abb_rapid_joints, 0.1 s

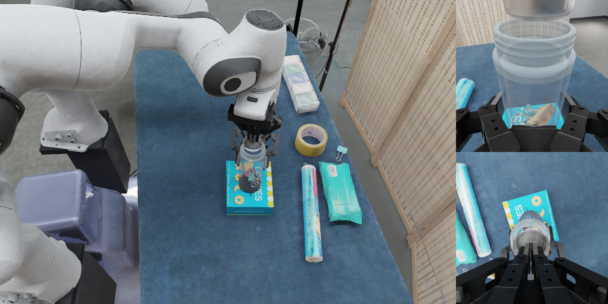R joints 22 8 1 -110 0 117 87, 542 -16 294, 0 0 -100, -95 31 0, 2. L joints -23 32 20 -110 -77 97 97, 545 -12 163, -19 -89 -41, -98 21 0, 65. Camera 454 -563 999, 3 58 -82, 100 -4 0
T_ROB_R: MoveAbsJ [21.5,7.8,1.4,-109.5,-0.3,117.0,86.8], vmax, fine, tool0;
T_ROB_R: g_MoveTo 1.9;
T_ROB_L: MoveAbsJ [-23.4,32.4,20.4,-110.4,-77.0,96.7,97.3], vmax, fine, tool0;
T_ROB_L: g_MoveTo 64.8;

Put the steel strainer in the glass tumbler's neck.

T_ROB_R: MoveAbsJ [21.6,9.3,1.5,-109.9,-0.3,119.3,87.0], vmax, fine, tool0;
T_ROB_R: g_MoveTo 0.0;
T_ROB_L: g_MoveTo 24.8;
